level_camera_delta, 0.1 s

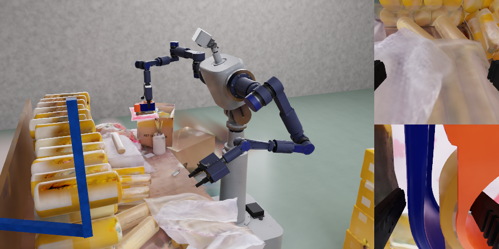R -274 675 2247, 1 100 0, -20 0 98, 49. L 35 752 1325, -83 47 -29, -34 -1 94, 82. Base. Head -11 60. Camera 975, 0 34 94, 100 0 0

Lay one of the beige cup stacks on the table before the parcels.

R500500500500500500501 L500500500 B500500500
